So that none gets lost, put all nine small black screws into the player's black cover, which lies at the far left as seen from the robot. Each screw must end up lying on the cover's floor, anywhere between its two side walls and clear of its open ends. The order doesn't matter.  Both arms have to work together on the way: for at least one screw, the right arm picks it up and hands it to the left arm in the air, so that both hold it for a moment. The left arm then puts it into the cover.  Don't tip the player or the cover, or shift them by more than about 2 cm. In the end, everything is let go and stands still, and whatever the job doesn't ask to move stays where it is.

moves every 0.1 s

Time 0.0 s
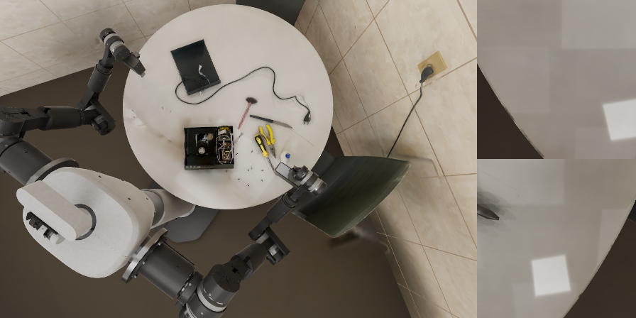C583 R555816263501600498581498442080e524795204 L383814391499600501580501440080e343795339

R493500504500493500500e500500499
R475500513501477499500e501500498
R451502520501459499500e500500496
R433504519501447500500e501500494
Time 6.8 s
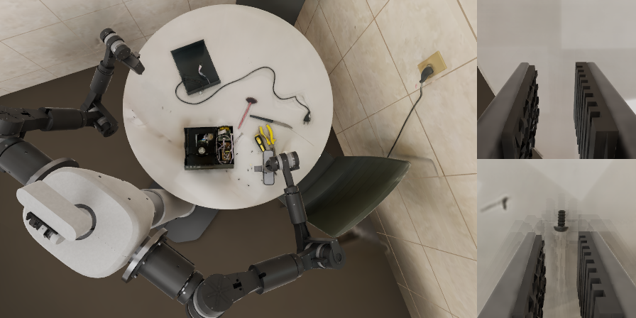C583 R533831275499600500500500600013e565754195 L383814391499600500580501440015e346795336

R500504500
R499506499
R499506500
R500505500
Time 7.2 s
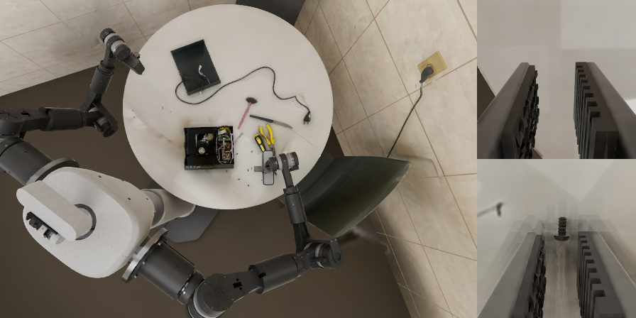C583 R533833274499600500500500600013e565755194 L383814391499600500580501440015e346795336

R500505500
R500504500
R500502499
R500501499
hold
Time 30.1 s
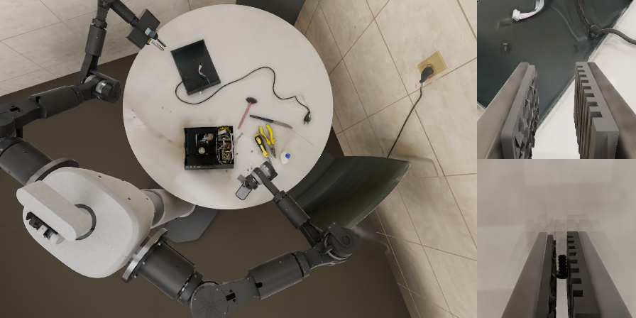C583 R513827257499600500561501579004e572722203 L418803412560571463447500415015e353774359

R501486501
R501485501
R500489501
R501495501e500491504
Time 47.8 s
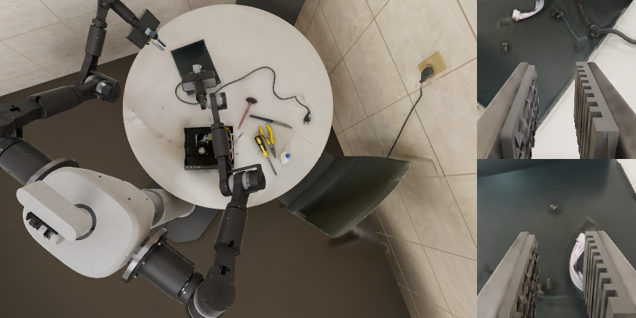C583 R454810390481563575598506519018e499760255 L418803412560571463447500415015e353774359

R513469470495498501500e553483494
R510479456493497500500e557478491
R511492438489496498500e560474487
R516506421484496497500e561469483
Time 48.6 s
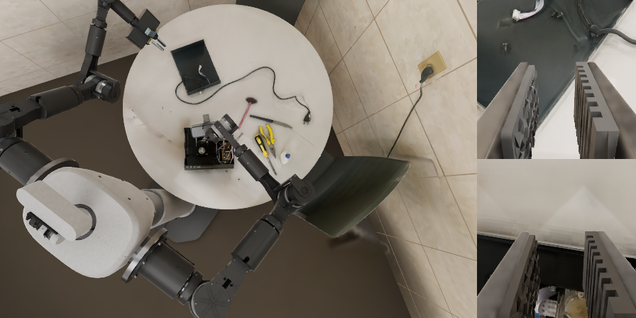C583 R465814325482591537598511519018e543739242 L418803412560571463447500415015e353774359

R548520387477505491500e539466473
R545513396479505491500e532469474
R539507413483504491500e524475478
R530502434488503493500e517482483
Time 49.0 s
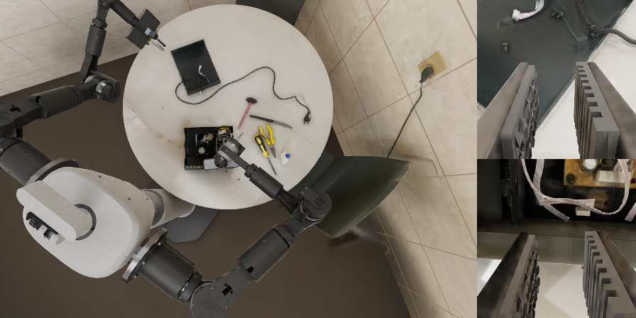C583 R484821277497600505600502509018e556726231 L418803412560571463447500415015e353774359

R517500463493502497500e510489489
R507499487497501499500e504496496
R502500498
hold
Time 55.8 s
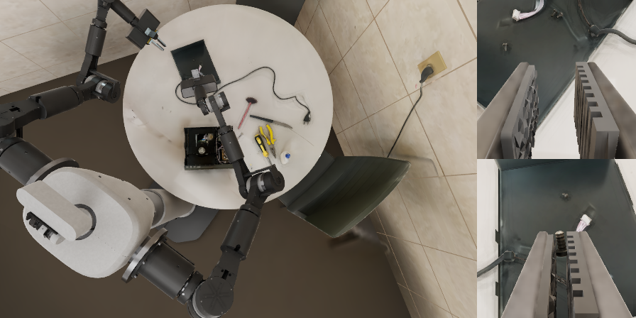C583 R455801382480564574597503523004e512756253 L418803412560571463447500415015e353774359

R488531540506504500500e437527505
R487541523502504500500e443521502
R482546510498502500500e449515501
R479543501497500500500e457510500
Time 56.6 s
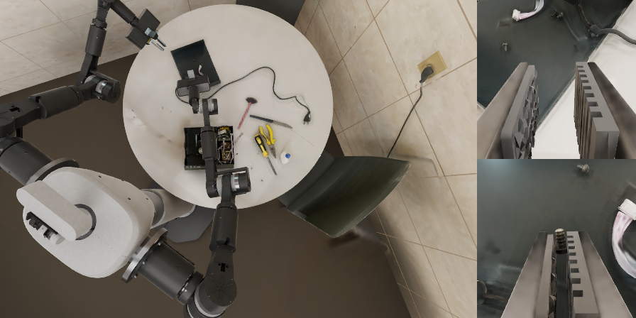C583 R447825391485563576598500519004e483766254 L418803412560571463447500415015e353774359

R499499500
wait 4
R499503500499500500490
R498505501
R499506501
R499506500
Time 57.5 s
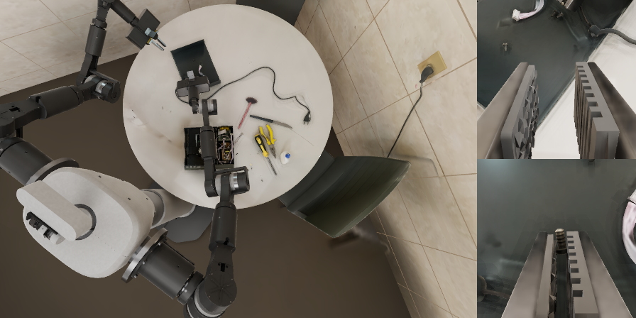C583 R446827391485564575598500519004e482766254 L418803412560571463447500415015e353774359

R500506500
R500504500
R500503500
R500503500
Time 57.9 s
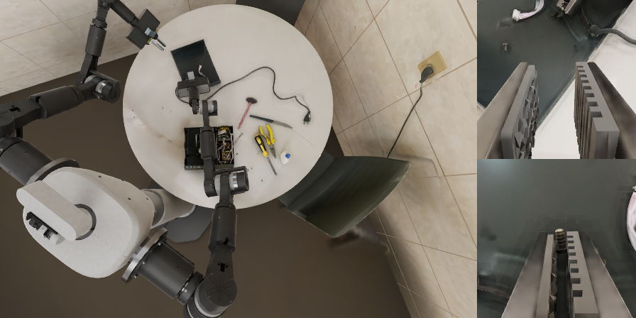C583 R446829391485564575598500519004e481765255 L418803412560571463447500415015e353774359

R500502500500500500514
R500500500500500500514
R499500500500500500506
hold
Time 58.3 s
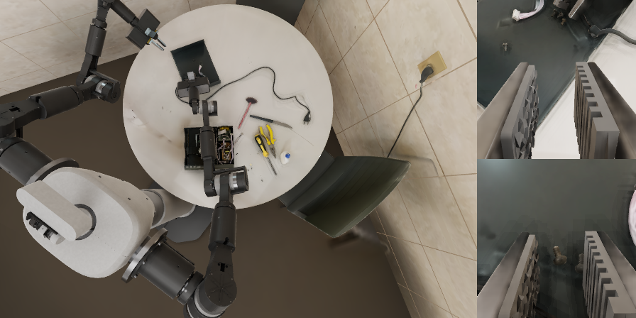C583 R446830391485564575598500519018e481765255 L418803412560571463447500415015e353774359

Re504497501
Re504498501
R501494500
R500488500
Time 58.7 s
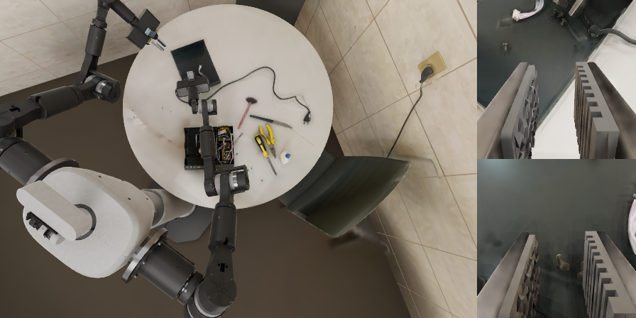C583 R445827391485564576598500520018e482765255 L418803412560571463447500415015e353774359

R500486500
R501492500
hold
hold
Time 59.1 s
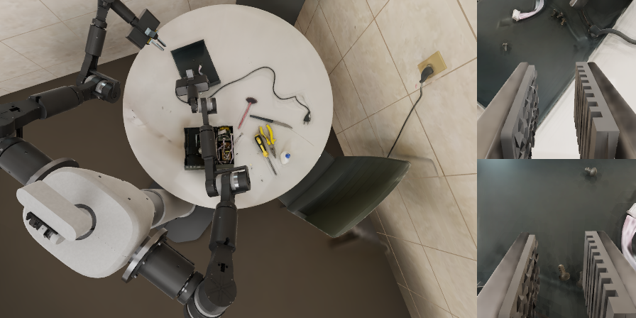C583 R445824391485564576598500520018e483765255 L418803412560571463447500415015e353774359

hold
hold
hold
hold
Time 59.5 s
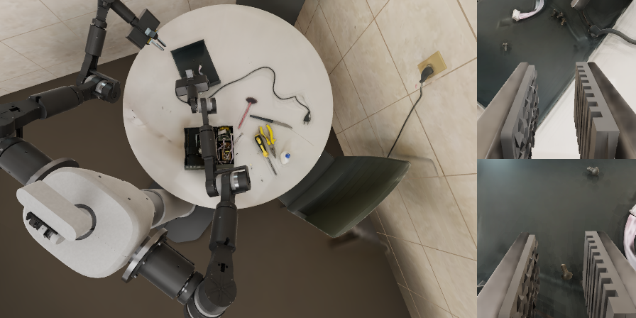C583 R445824391485564576598500520018e483765255 L418803412560571463447500415015e353774359

R501499500e502500500
R507495501500502502500e507500499
R514490501500503503500e515500499
R520484500500504504500e523499498
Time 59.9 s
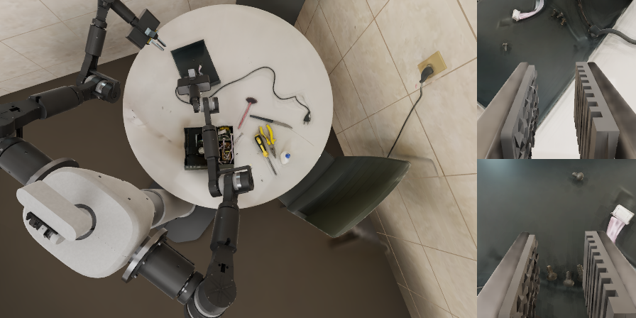C583 R449822391485563576599504516018e487765254 L418803412560571463447500415015e353774359

R526481497499506505500e530498497
R529479494499506506500e537496496
R529478489498506507500e542494494
R530479482496506506500e546491493
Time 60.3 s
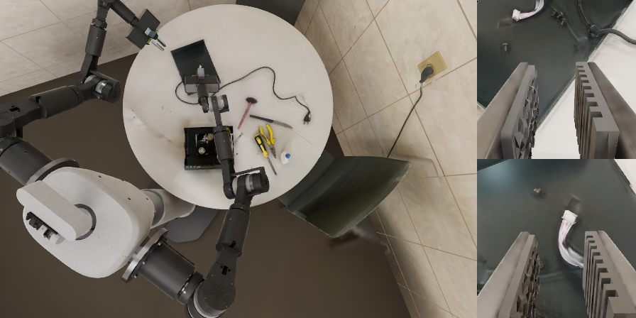C583 R457814388484564575599515507018e500764253 L418803412560571463447500415015e353774359

R529482474494506507500e549488491
R528487465492507507500e552485488
R528494456490507506500e554481485
R528501446488507506500e555478482
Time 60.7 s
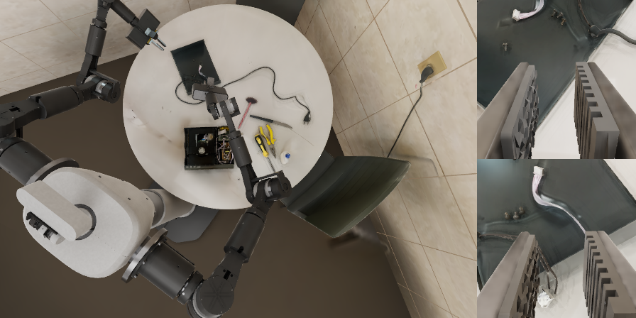C583 R468809369483573566595530492018e524757247 L418803412560571463447500415015e353774359

R530506437486509505500e554475479
R532511428484510504500e551473476
R533515418482511503500e549472473
R536516414481512501500e545470471
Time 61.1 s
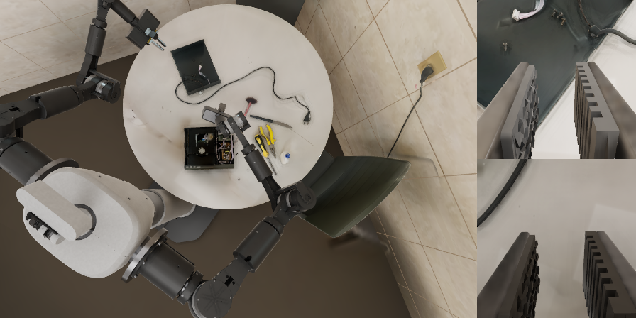C583 R479815336486587547589532468018e545746237 L418803412560571463447500415015e353774359

R536515410480512500500e541470470
R536513408480514499500e538470469
R535510409482514498500e533472469
R532507413483512498500e529474469
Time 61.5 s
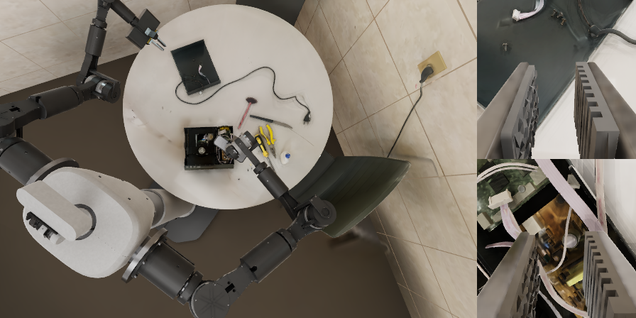C583 R492820297493597522580518443018e559734225 L418803412560571463447500415015e353774359

R529504420484512497500e524477472
R525502429486511497500e519480476
R519500443489508497500e514484479
R514498459492506498500e510489485
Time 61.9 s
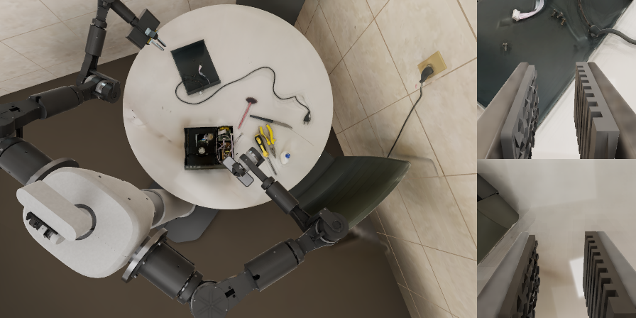C583 R501821269499600503571503429018e566727215 L418803412560571463447500415015e353774359

R507498476496504499500e506493491
R504499491e502497497
R501500498
hold
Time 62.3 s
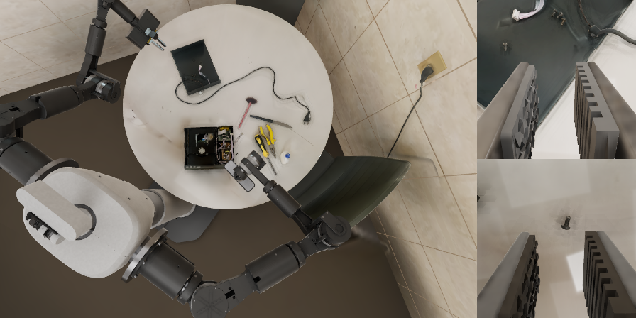C583 R502821265500600501569501427018e568725213 L418803412560571463447500415015e353774359

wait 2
R500504499
R500507500
R499511500
R499513500
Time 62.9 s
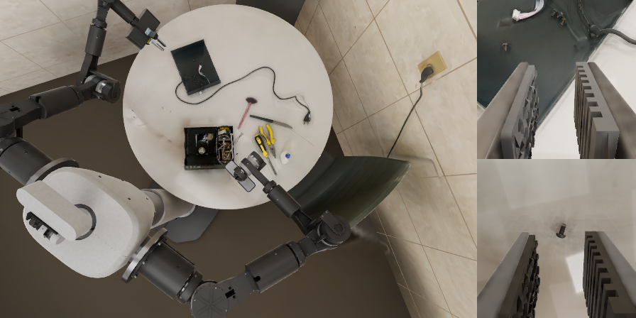C583 R503823265500600501568500427018e567727213 L418803412560571463447500415015e353774359

R499514499
R500515499e498502504
R500515499e498501504
R501514499
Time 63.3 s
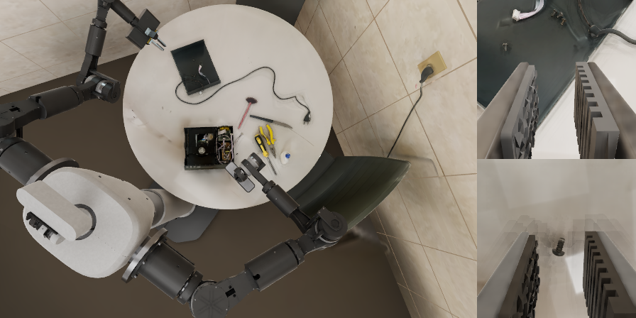C583 R503830265500600500569500427018e567729214 L418803412560571463447500415015e353774359

R499511499
R499508499
R499506500
R500505500
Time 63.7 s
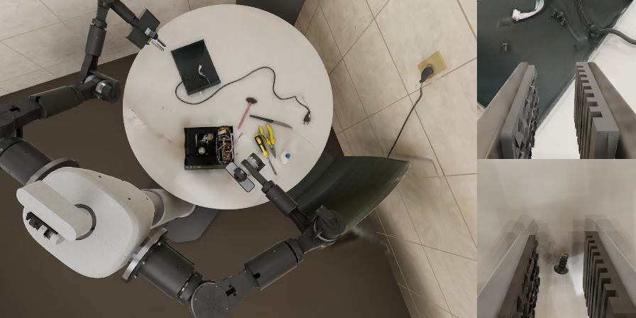C583 R503833265500600500568500427018e566730214 L418803412560571463447500415015e353774359

R500504499
R500503500
Re499496504
R499501500500500500495e499495504
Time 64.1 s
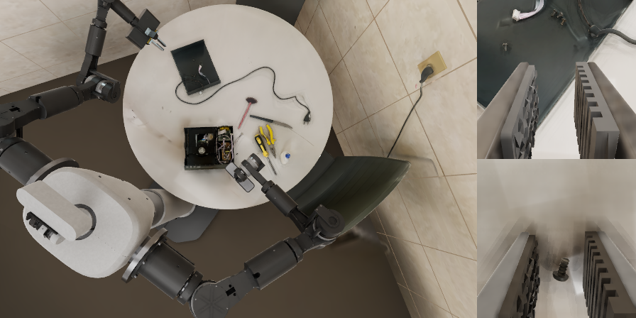C583 R503834264500600500569500427017e566731215 L418803412560571463447500415015e353774359

R500500500500499500495
R500500500500499500492
R500500500500500500493
R500500500500500500495
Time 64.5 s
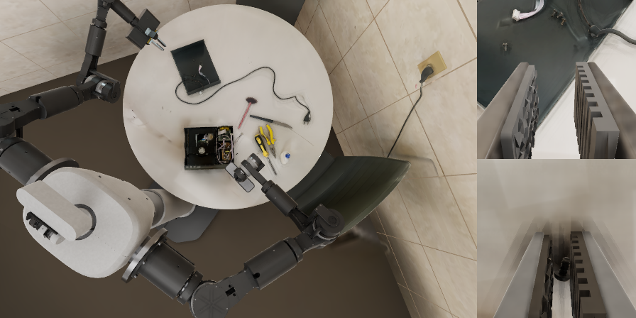C583 R503834264500600500569500427006e566730215 L418803412560571463447500415015e353774359

R500500500500500500495
hold
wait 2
R500494500500500500505
R500488500
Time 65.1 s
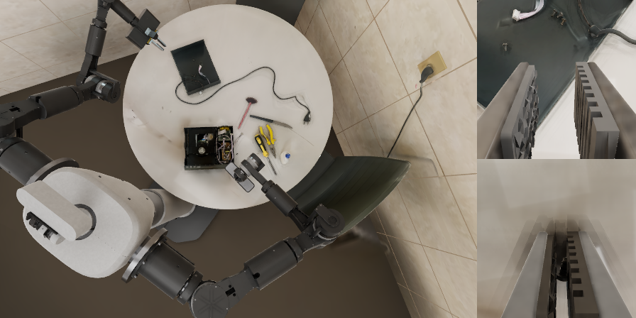C583 R502833264500600500569500428004e566729215 L418803412560571463447500415015e353774359

R500486500
R501486501
R501485501
R501489501
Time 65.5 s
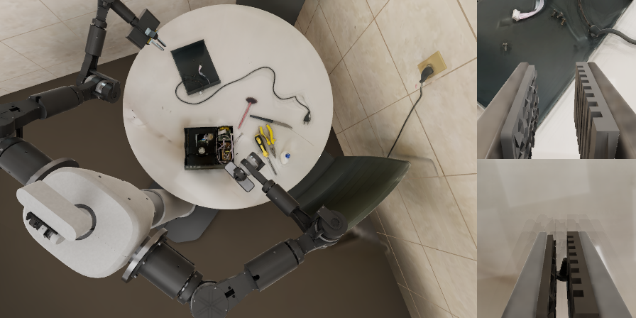C583 R502828264500600500569500428004e567726215 L418803412560571463447500415015e353774359

R501489501
R500487500e501485503
R500486501e501484503
R501485501
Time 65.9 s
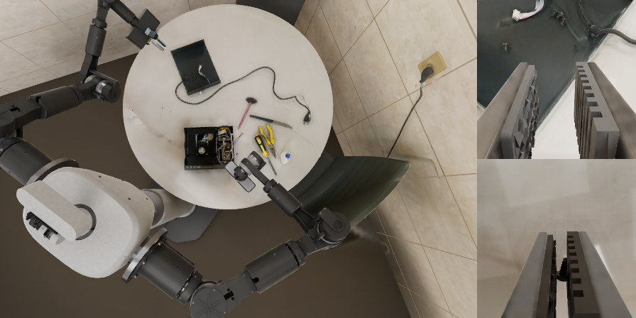C583 R502822264500600500569500428004e567721215 L418803412560571463447500415015e353774359

R500485500
R501489501
R501495501
hold
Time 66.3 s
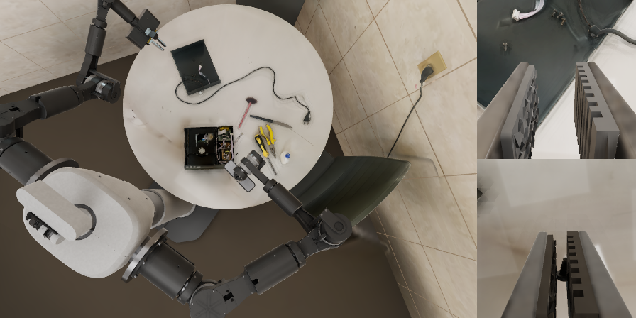C583 R502818265500600500569500428004e568718216 L418803412560571463447500415015e353774359

hold
hold
R499500504e499501502
R496501515503498501500e497504506
R491501530506495502500e494508510
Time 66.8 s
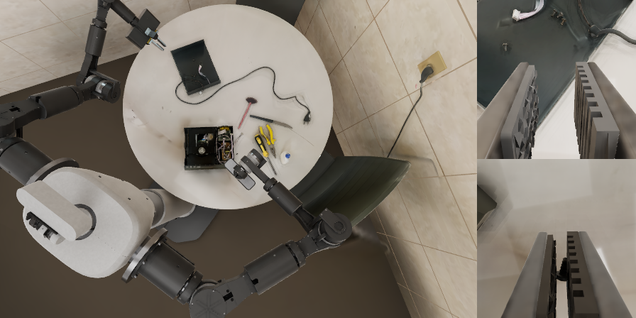C583 R502818269499600503571503429004e567719217 L418803412560571463447500415015e353774359

R487499544508492502500e491512515
R482498557511490502500e487515519
R477495568514489503500e484518522
R474493575515488503500e481522524
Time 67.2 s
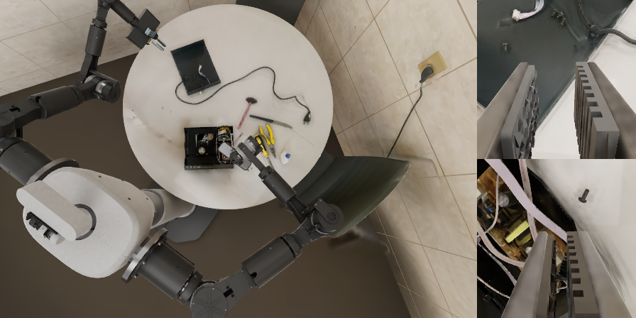C583 R496817291495598519579515441004e562724223 L418803412560571463447500415015e353774359

R471490581517487502500e477524526
R469486585518487502500e473526527
R468483586518487501500e469528527
R469481585519488500500e465529527
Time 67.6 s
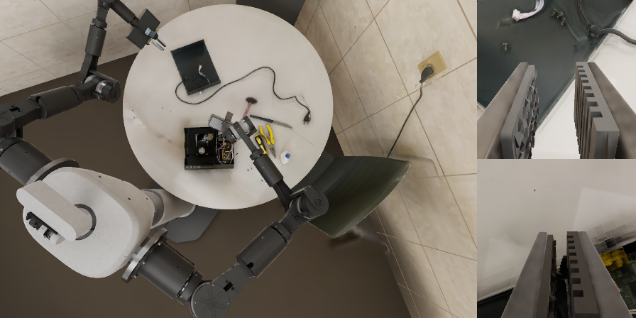C583 R484809333487588546590530469004e550737236 L418803412560571463447500415015e353774359

R470481582518489499500e462529526
R473482578517490498500e459529525
R475484573517491497500e456529523
R478489564515492496500e455527520
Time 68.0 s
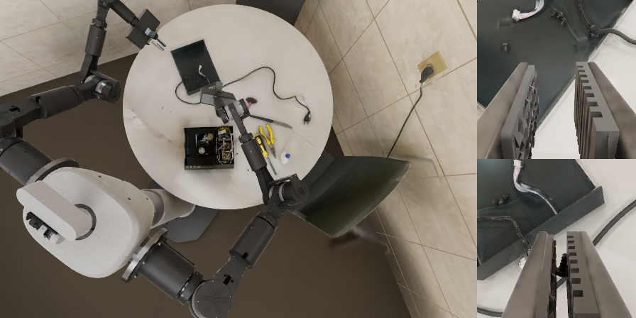C583 R475801367483573566595529492004e533748246 L418803412560571463447500415015e353774359

R480496556513494495500e453525518
R482502549511495494500e451523516
R482509539508495494500e452520513
R482517531506495494500e453518511
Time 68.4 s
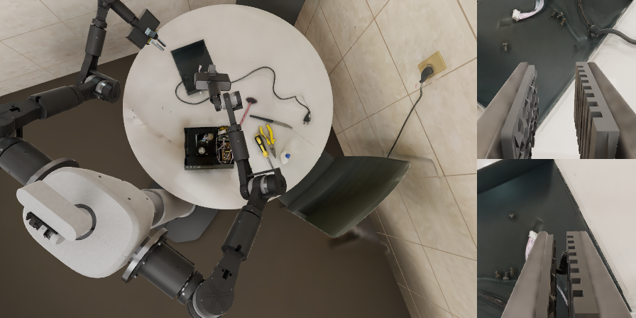C583 R470803387485563576598518505004e513757252 L418803412560571463447500415015e353774359

R481522524504495494500e454515509
R478527516502496494500e457512507
R476529509501496495500e460510505
R475529504500495495500e465508503
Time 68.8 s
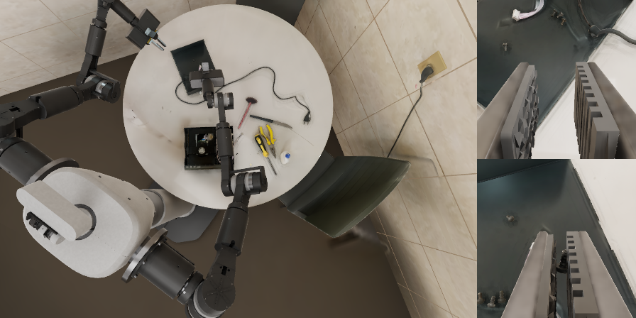C583 R463814394486562577599506513004e497762255 L418803412560571463447500415015e353774359

R475528500499495495500e468505503
R477525498499496496500e473504502
R480521497499497498500e479503501
R484515497499497499500e485502501
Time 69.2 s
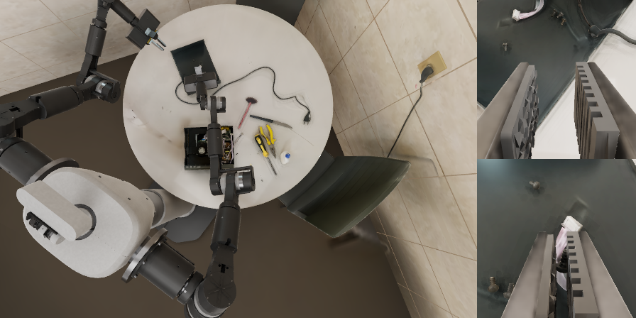C583 R455823394486563576598500519004e486763256 L418803412560571463447500415015e353774359

R489508498e491501500
R495504499e497500500
hold
hold
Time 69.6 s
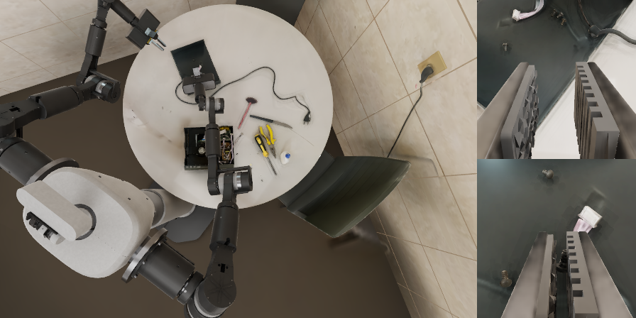C583 R453825394485564576598500519004e484764256 L418803412560571463447500415015e353774359

hold
hold
R500502500500500499490
R499505500
R499506500
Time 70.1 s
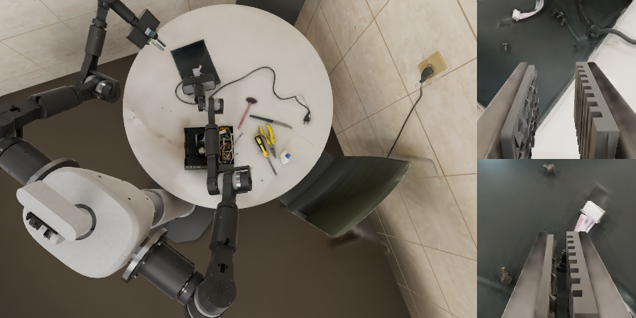C583 R453827393485564576598500519004e484763256 L418803412560571463447500415015e353774359

R499506500
R499506500
R500504500
R500504500
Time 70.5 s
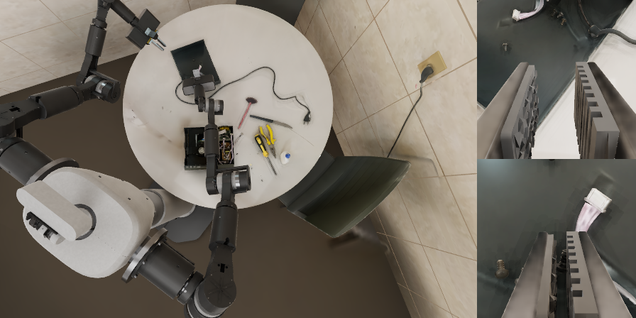C583 R452829393485564576598500519004e483763256 L418803412560571463447500415015e353774359

R500504500
R499502500500500500514
R500500500500500500514
R500499500500500500506
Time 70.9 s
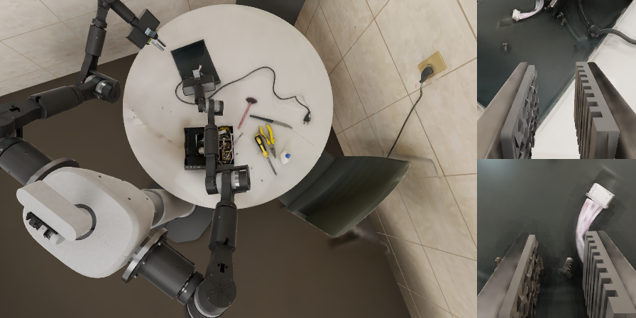C583 R452830393485564576598500519018e482763257 L418803412560571463447500415015e353774359

hold
hold
hold
R500494500
R500488500
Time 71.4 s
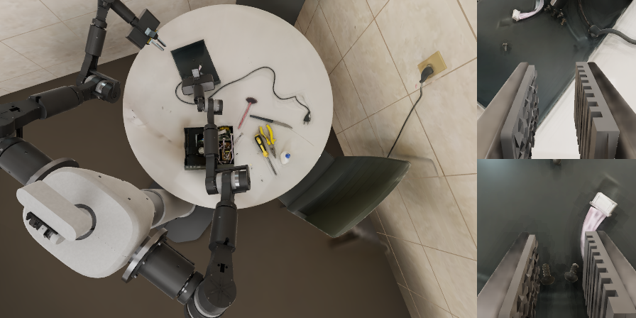C583 R451827394485564576598500519018e483763256 L418803412560571463447500415015e353774359

R501486500
R501493500e508498501
R501498501e505496502
hold
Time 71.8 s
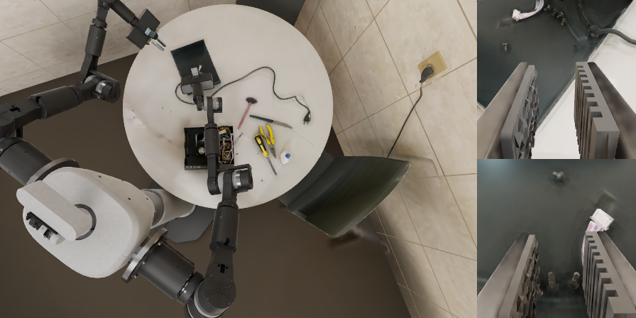C583 R451825393485564576598500520018e485762256 L418803412560571463447500415015e353774359

hold
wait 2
R505498500e504500499
R518492500501499498500e516500498
R536485500501498495500e532499496
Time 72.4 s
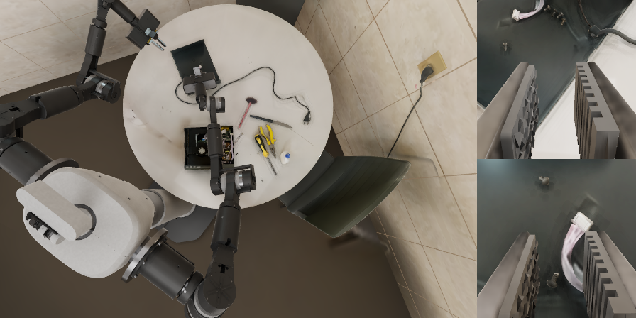C583 R456822393485563576598498521018e490762256 L418803412560571463447500415015e353774359

R552480496501497492500e546497494
R561476488500496489500e560494489
R566479476498494488500e570488484
R566484461496492487500e578481477
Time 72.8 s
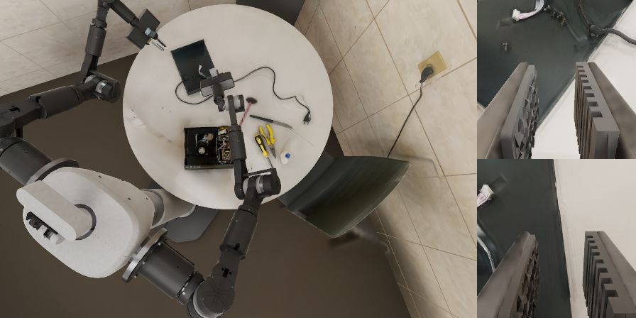C583 R478814385488567573595486529018e515758250 L418803412560571463447500415015e353774359

R567495443491491486500e581474470
R566505423487491486500e581467463
R566514406483492487500e577462455
R566521386478493488500e572457449
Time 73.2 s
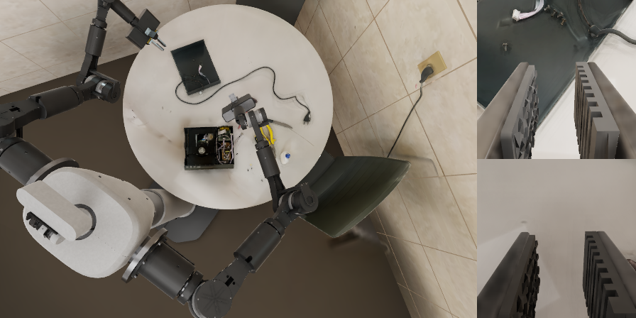C583 R502818349492584554586479547018e547745234 L418803412560571463447500415015e353774359

R563522374476495490500e563456444
R558521367475497492500e553457442
R549515368476499494500e543459443
R539509376477500496500e533464446
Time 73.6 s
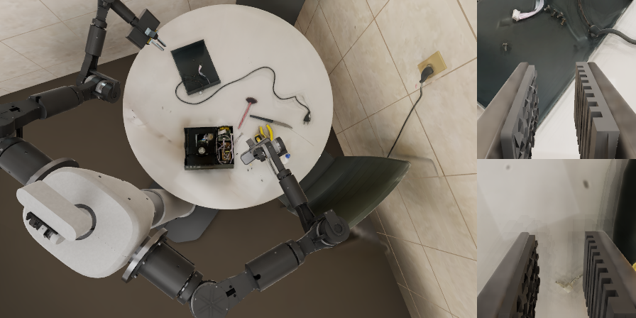C583 R520826299498597523582489557018e566730214 L418803412560571463447500415015e353774359

R528503396481500498500e523471455
R518500420486501499500e516479464
R510498454492501500500e508488479
R505499483497501500500e503495492
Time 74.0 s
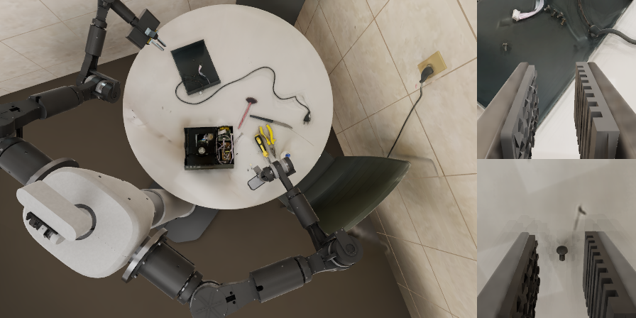C583 R528827265499600501582500557018e573721199 L418803412560571463447500415015e353774359

R502500497
hold
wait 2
R500503499
R500507499
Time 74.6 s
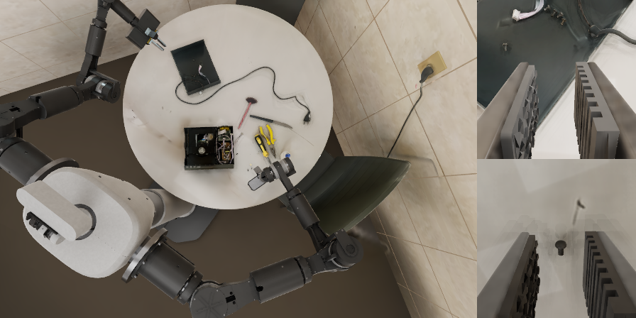C583 R528827264499600501582500557018e574721199 L418803412560571463447500415015e353774359

R500511499
R500512500
R500512500
R500509500
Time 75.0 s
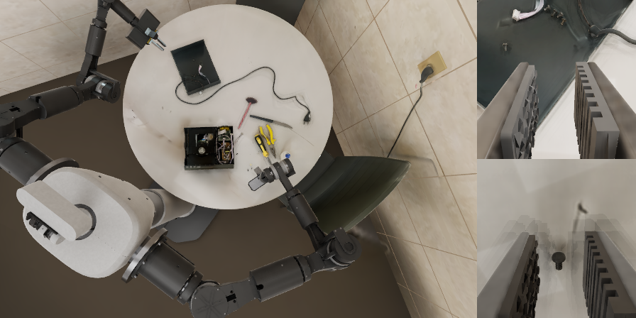C583 R529831264500600501582500557018e573723199 L418803412560571463447500415015e353774359

R499507499
R499506500
R500505500
R500504500
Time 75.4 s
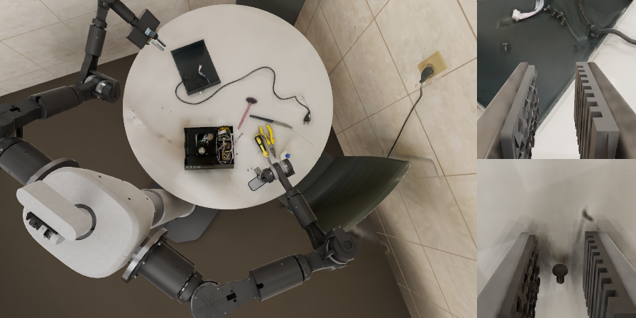C583 R529834264500600500582500557018e573724200 L418803412560571463447500415015e353774359

R499503500
R499502499
R500501500500500500495
R500500500500500500495
